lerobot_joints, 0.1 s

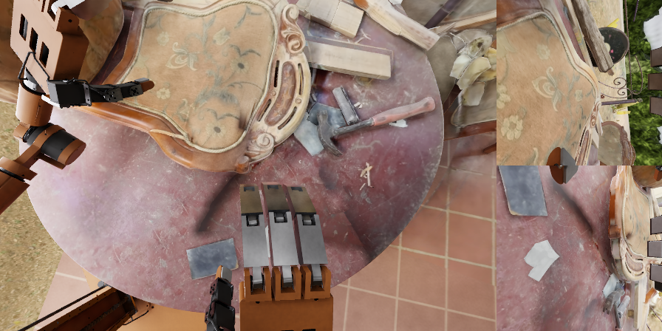R joints 138 -62 -164 -100 -109 17 164, 388 -4 141, -10 28 -96, -98 -21 4, 114, tips -129 -30 147, -227 -163 111, -203 -194 109, -176 -221 96. L joints -54 -107 -121 114 -157 -63 -27, 402 435 190, 55 4 -83, 53 75 39, 121, tips -131 37 143, -216 178 107, -191 208 105, -161 232 94. Camera 433 63 565, 11 18 -98, 87 -50 1
{"right_j1.pos": 138.1, "right_j2.pos": -61.7, "right_j3.pos": -163.6, "right_j4.pos": -99.7, "right_j5.pos": -108.8, "right_j6.pos": 17.0, "right_j7.pos": 164.1, "right_grip.pos": 100, "right_thumb_x.pos": -129.2, "right_thumb_y.pos": -29.9, "right_thumb_z.pos": 147.4, "right_index_x.pos": -226.9, "right_index_y.pos": -162.6, "right_index_z.pos": 110.6, "right_middle_x.pos": -202.9, "right_middle_y.pos": -194.4, "right_middle_z.pos": 108.8, "right_ring_x.pos": -175.6, "right_ring_y.pos": -220.6, "right_ring_z.pos": 95.7, "left_j1.pos": -54.3, "left_j2.pos": -107.1, "left_j3.pos": -120.6, "left_j4.pos": 113.6, "left_j5.pos": -157.0, "left_j6.pos": -62.8, "left_j7.pos": -27.4, "left_grip.pos": 100, "left_thumb_x.pos": -131.5, "left_thumb_y.pos": 37.5, "left_thumb_z.pos": 143.2, "left_index_x.pos": -216.3, "left_index_y.pos": 177.8, "left_index_z.pos": 106.7, "left_middle_x.pos": -191.0, "left_middle_y.pos": 208.5, "left_middle_z.pos": 105.3, "left_ring_x.pos": -160.9, "left_ring_y.pos": 232.3, "left_ring_z.pos": 94.0}

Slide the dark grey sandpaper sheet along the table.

{"right_j1.pos": 140.6, "right_j2.pos": -60.3, "right_j3.pos": -164.7, "right_j4.pos": -102.7, "right_j5.pos": -107.5, "right_j6.pos": 10.0, "right_j7.pos": 164.2, "right_grip.pos": 100, "right_thumb_x.pos": -129.1, "right_thumb_y.pos": -29.9, "right_thumb_z.pos": 147.4, "right_index_x.pos": -226.6, "right_index_y.pos": -162.5, "right_index_z.pos": 110.8, "right_middle_x.pos": -202.7, "right_middle_y.pos": -194.3, "right_middle_z.pos": 108.9, "right_ring_x.pos": -175.1, "right_ring_y.pos": -220.3, "right_ring_z.pos": 96.1, "left_j1.pos": -54.3, "left_j2.pos": -107.1, "left_j3.pos": -120.6, "left_j4.pos": 113.6, "left_j5.pos": -157.0, "left_j6.pos": -62.8, "left_j7.pos": -27.4, "left_grip.pos": 100, "left_thumb_x.pos": -131.5, "left_thumb_y.pos": 37.5, "left_thumb_z.pos": 143.2, "left_index_x.pos": -215.8, "left_index_y.pos": 177.5, "left_index_z.pos": 107.2, "left_middle_x.pos": -190.7, "left_middle_y.pos": 208.3, "left_middle_z.pos": 105.6, "left_ring_x.pos": -160.4, "left_ring_y.pos": 231.9, "left_ring_z.pos": 94.4}
